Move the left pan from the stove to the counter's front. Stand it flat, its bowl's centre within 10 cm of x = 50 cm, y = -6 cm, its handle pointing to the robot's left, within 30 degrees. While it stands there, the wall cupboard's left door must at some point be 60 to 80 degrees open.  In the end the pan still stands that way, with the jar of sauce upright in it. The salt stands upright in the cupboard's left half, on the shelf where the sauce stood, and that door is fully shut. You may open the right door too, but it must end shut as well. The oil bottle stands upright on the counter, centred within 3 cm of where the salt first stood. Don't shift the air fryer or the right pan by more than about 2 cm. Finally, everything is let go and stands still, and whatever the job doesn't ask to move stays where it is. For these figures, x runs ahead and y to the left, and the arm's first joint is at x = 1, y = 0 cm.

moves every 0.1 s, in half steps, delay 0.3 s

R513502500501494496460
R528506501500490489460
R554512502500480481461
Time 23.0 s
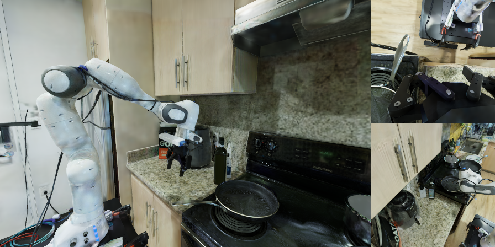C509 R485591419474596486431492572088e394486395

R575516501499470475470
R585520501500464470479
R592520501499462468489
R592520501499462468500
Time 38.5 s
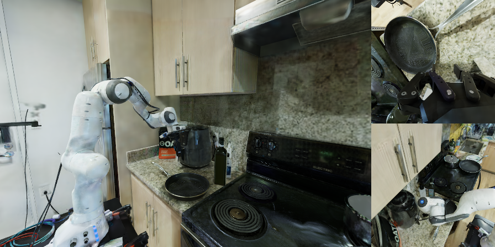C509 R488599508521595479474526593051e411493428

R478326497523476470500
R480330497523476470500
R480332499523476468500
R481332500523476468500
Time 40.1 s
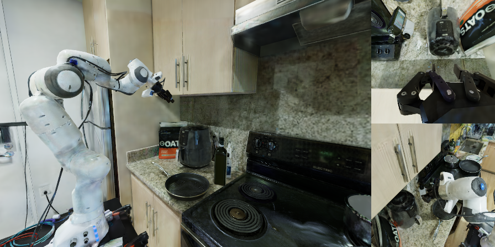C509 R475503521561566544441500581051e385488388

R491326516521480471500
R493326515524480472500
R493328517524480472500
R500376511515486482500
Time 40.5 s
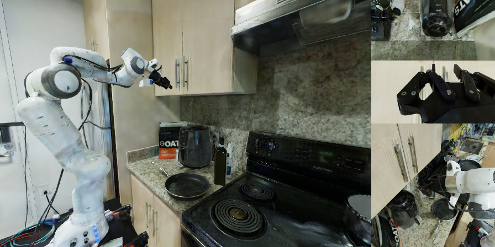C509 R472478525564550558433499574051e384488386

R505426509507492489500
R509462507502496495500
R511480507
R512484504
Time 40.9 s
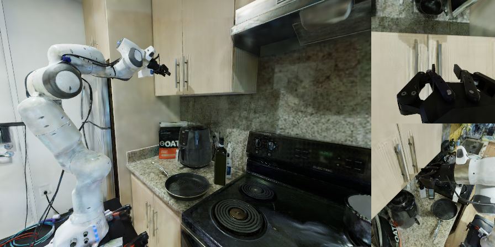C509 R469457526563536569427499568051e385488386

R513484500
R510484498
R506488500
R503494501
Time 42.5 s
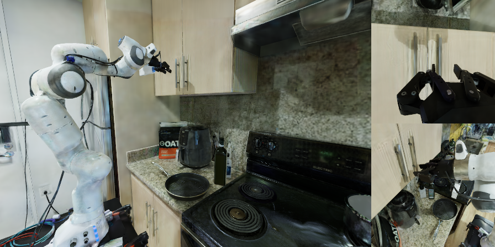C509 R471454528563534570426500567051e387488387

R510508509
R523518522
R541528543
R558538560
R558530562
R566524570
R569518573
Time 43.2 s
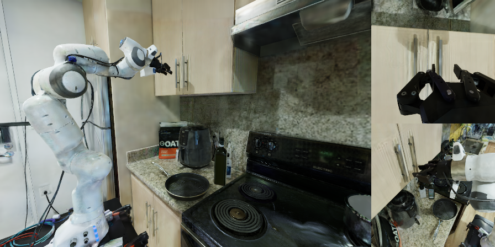C509 R473457530563536569426500567051e388487389

R558508560
R542498545505500496460
R527490527505500496460
R516484515505498496460
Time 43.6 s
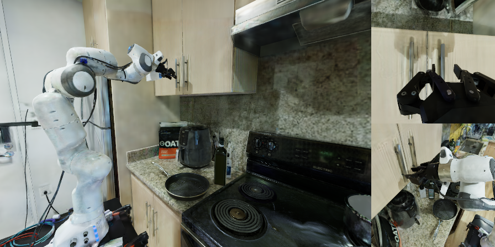C509 R480463538563537569426500567051e392486396

R512484509505498496462
R512486509505498496471
R510490509503498497480
R510492509503498497488
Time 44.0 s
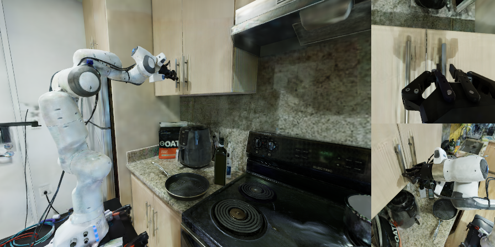C509 R483464541563536569426500567025e394486400

R510492509503500497488
R510492509503500497488
R510492509
R510492509
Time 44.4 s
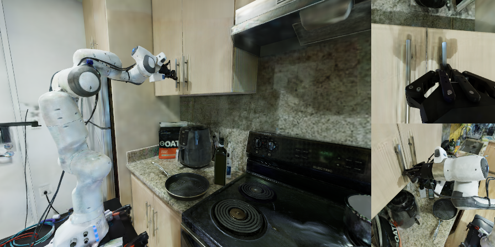C509 R483463541563536569426500567012e394486400

R510492509
R508492510
R501492504
R493492498
R470494483503502497490
R447494466503504497490
R422494454503508497490
R398494441504508499490
R388494438502508499490
R376494440502508499490
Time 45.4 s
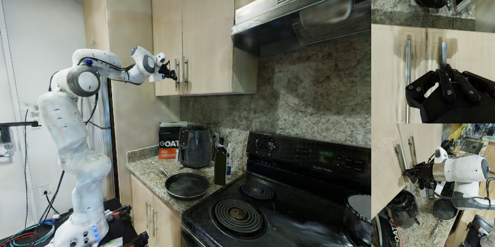C509 R482463540564535569427500568012e393486399

R373494444504508499490
R371494449504508499490
R395494461505506496490
R393494468505506496490
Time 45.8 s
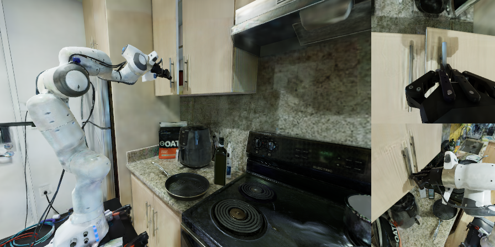C509 R472463534566536566429501571012e386487392

R392494473505506496490
R384494474505508496490
R399494479505506496490
R394494483505506496490
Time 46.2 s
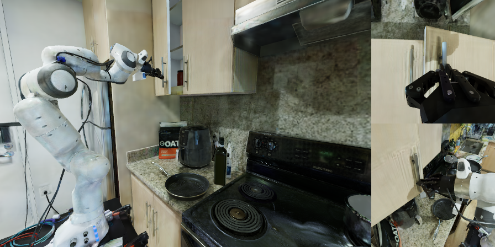C509 R459463528568537563432501573012e380489385

R392494488505506496490
R386494490505508496490
R404494494505506496490
R402496499507506495490
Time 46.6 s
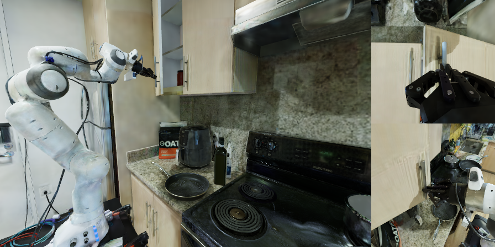C509 R447463525570537561434501575012e374491381

R401496504507508495490
R396496508505510496490
R414496508505508496490
R413496512503508497490
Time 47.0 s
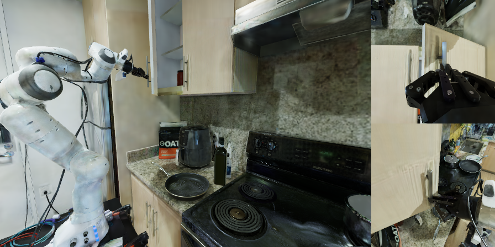C509 R433463523572537559436501577012e370493379

R414496516504510499490
R409496520504512499490
R426496518504510499490
R423496523504510499490
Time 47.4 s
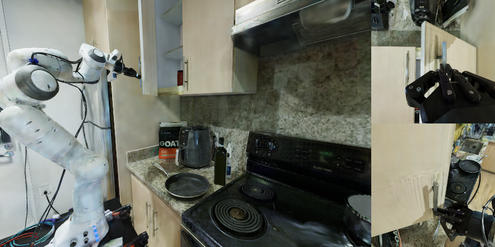C509 R420463524573536558438501578012e366494379

R423496528504512499490
R419496529504514499490
R437496525504512499490
R442496527502510499490
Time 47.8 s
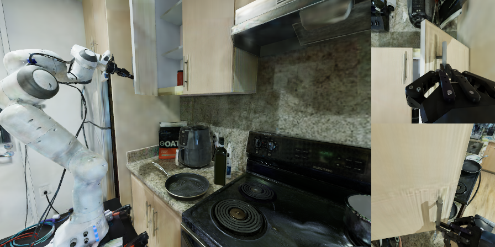C509 R407463527575535556440501580012e363494382

R451496524502510499490
R458496524502510499490
R461496522504510501490
R470496517504508501490
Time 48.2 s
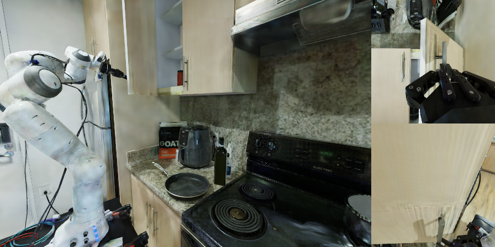C509 R397463530576535554442501581012e361494387

R476496515504508499490
R481496513504508499490
R481496513504508499490
R481496513504508499490
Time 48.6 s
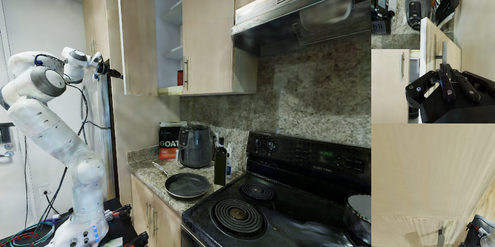C509 R391463533577535553443501582012e361493392

R483496512504508499490
R483496512504506499490
R487496511504506499490
R493496509504506499490
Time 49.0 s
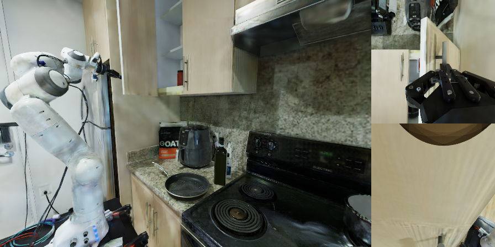C509 R388463534578536551445501583012e360493395

R496496506506506498490
R499496504506506498490
R501496504505506496490
R501496504505506496490
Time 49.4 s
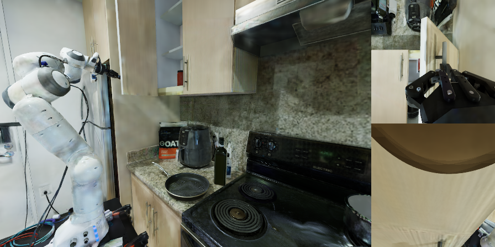C509 R386463535578536551445501583012e360493397

R503496501504506499490
R506496500
R508496499
R508496499
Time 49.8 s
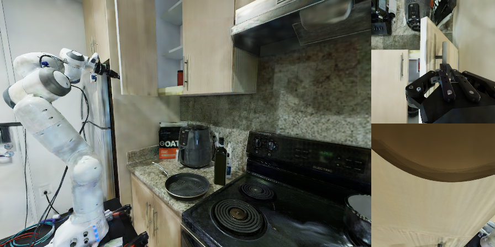C509 R385463536579535551446501584012e360493398

R508496499
R508496499
R508496499
R506496500
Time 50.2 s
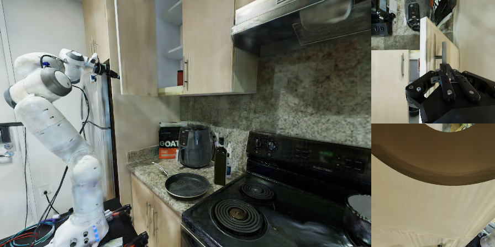C509 R385463536579535550447500585012e361493398

R506496500
R506496500501500497518
R506496500501500497518
R506496498501500497518
R496502499500498500510
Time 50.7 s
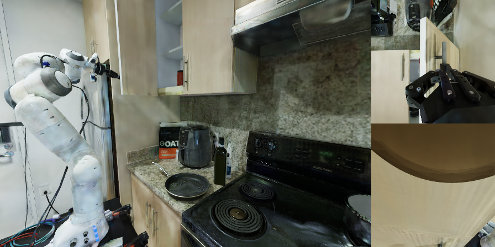C509 R385463536580535550447500585012e361493399

R485504493
R477502489
R456504471
R434504452
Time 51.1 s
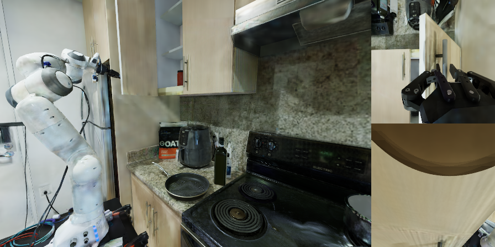C509 R388462536580534549448499586030e361493399

R421506439498496501500
R442510417498494501500
R472510399498492501500
R500514400496492499500
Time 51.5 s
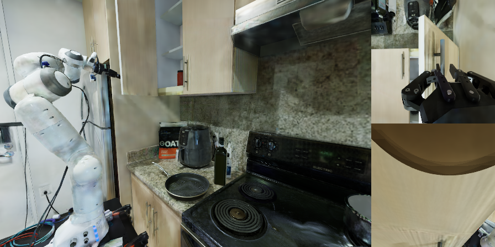C509 R383461535580533551447499585030e360493397

R526516401496488499500
R540518405495484498500
R551520405497484497500
R564520413497484497500
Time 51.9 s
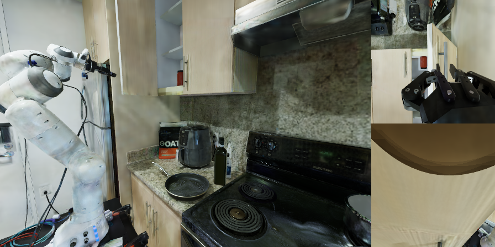C509 R378459524578533554444498583030e359495387

R573520420497482497500
R570522434495484498500
R579522453496484499500
R582522468496486499500
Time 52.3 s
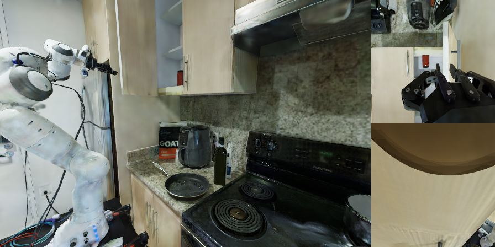C509 R386457513574531559438498579030e362498374

R586520480496486499500
R590518491496486499500
R589516498496486499500
R588514502496488499500
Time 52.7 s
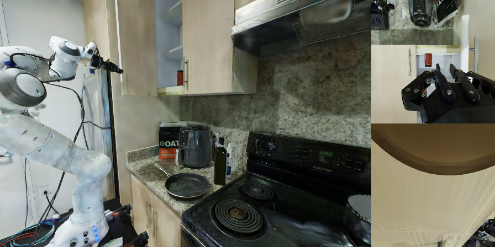C509 R398456508572530563435499576030e365500365

R587514511496488499540
R584512521496488499540
R580512528497490499540
R580512539497490499540
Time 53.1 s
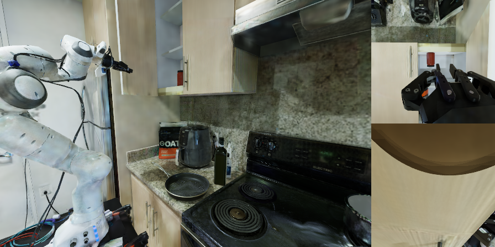C509 R413455508570530565432499573031e368500364

R579510548497492499538
R578508552497494497529
R580504556497496497521
R579498561497496497512
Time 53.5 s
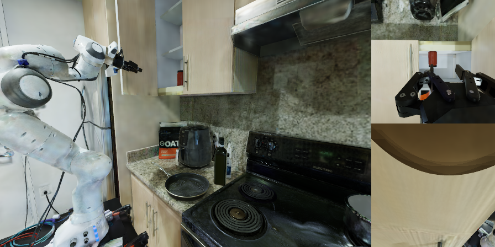C509 R426455512568529567430498572063e371497366

R578494563
R556494548
R556492550
R560490553
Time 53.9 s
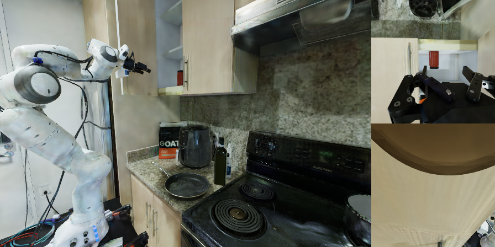C509 R438456520568529568430498571088e375494373

R570488558499498496500
R556492548
R560492553
R560492555
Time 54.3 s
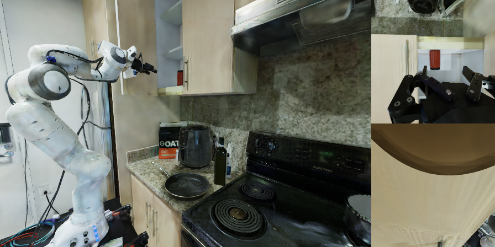C509 R447456527567529568430498571088e378490380

R565488557
R554490549
R549490546
R538492541
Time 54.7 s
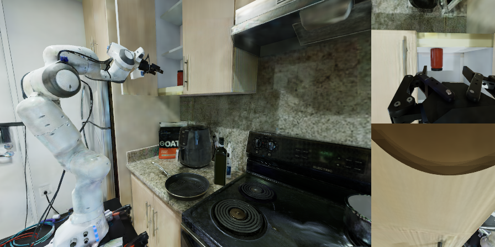C509 R457455534568529567430498571088e382488388

R534490536499496496500
R529492534
R525494529
R520494525
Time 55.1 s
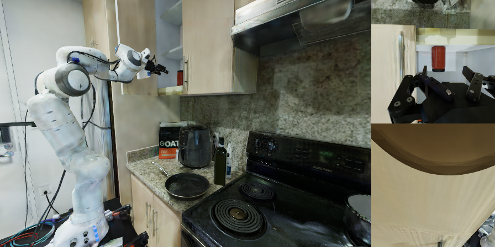C509 R464454539568529567430499572088e386487395

R516494520
R513494519
R513496519
R513496519
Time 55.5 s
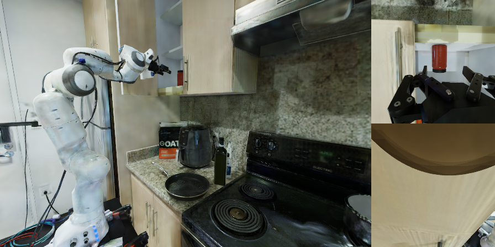C509 R469454543569528567430499572088e389486399

R510498516
R504498511
R501498508
R498498505
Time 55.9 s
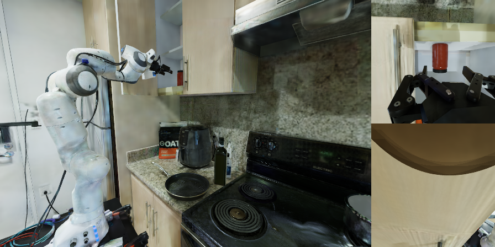C509 R471454545569528567430499572088e390486401

R495498504
R495500504
R495500504
R497502503
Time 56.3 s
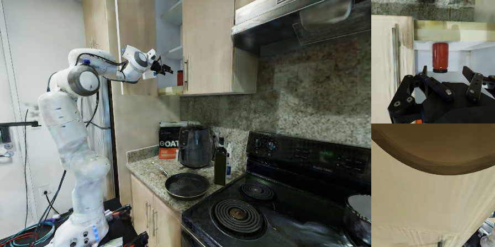C509 R472453545569528567430499572088e391486402

R497502503
R497502503
R497502503
hold
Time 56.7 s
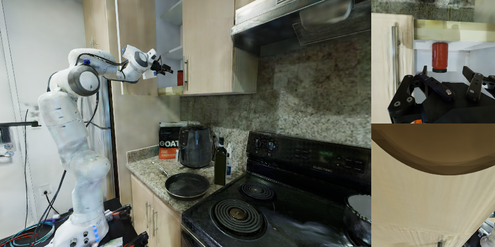C509 R472453545568528568429500571088e391486402

hold
hold
hold
hold
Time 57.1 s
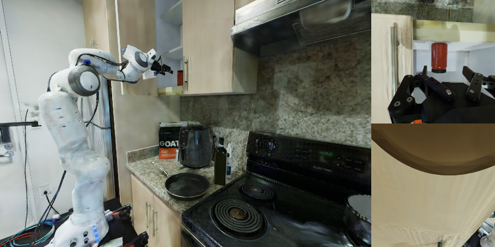C509 R471453546568528568429500570088e391486402

R514500514
R530502530500502500500
R550502550500504500500
R565502564498506501500
R572500570498506501500
R576498568498508501500
R573494561498510501500
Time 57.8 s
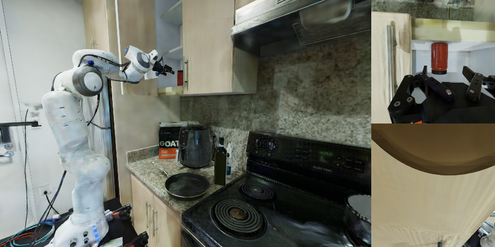C509 R475454549568528568429500571088e394486406

R565492551498510501500
R552490539499510498500
R545488531499508498500
R540488522499508498500
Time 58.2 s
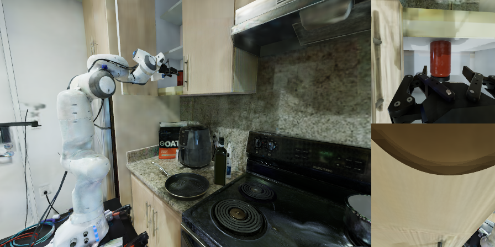C509 R484456559568529567430499572088e400488417

R535488515499508498500
R531490510497508499500
R528492507497508499500
R525492506497508499500
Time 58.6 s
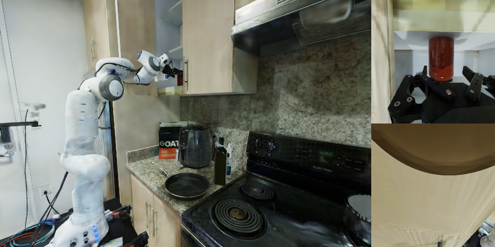C509 R489455565569529566431499573088e405490425

R525494506497508499500
R524494506497508499500
R518496502497506499500
R513494500497506499500
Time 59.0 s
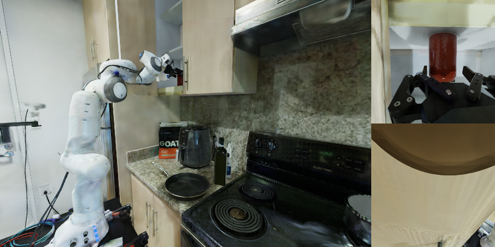C509 R492455567570529565432499574088e407492429

R509496495
R506496494
R505496492
R505496492
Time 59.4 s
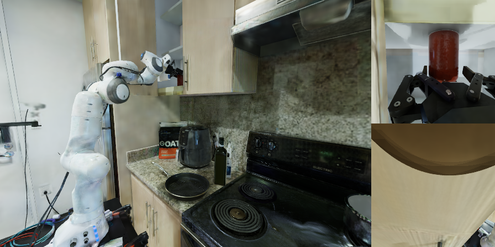C509 R494455569571529564433499574088e409493431

R504496492
R502498495
R503500497
R504502499
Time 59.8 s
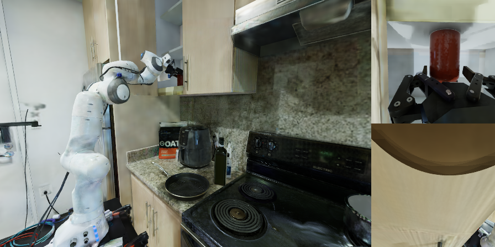C509 R494454568572529563434500575088e409493432

R504502499
hold
hold
hold
